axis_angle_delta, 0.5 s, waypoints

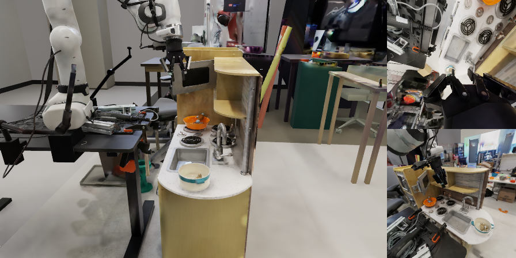R 495 -26 368, 14 -21 -97, 90 44 3, 44. Camera 664 -1162 564, -8 93 -35, 100 9 0

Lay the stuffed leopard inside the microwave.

position: 4.8 -15.5 -14.4; rotation: 0.27 -0.16 -0.95 9.0
